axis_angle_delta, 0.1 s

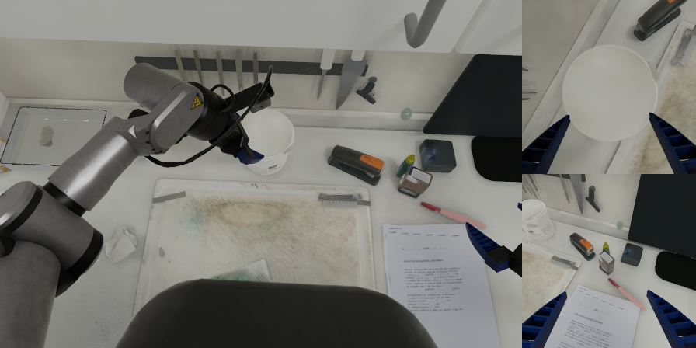R 339 -419 222, 74 31 -60, 38 -93 -1, 102. L 538 28 129, 24 -44 -87, -87 -49 0, 100. Camera 103 -19 884, 42 2 -91, 4 -100 0

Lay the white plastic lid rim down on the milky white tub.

left position: 0.0 0.1 0.0; rotation: -0.02 0.07 1.00 0.5; gripper: 10.2
